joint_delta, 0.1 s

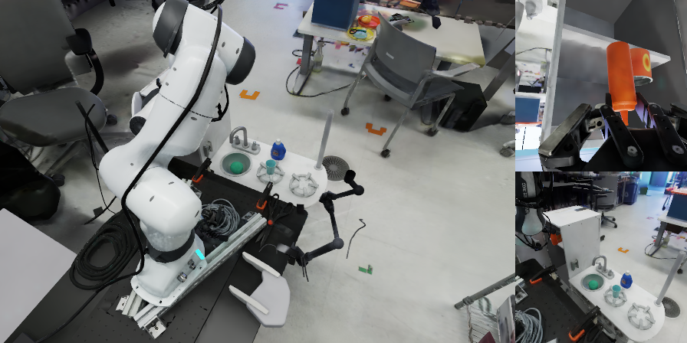R joints -11 45 49 -134 -154 130 134, 466 394 328, 73 37 -57, -46 89 -2, 35. Camera -208 -369 1154, 55 29 -78, 47 -88 0

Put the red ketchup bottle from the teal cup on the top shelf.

R531546482558532482493465
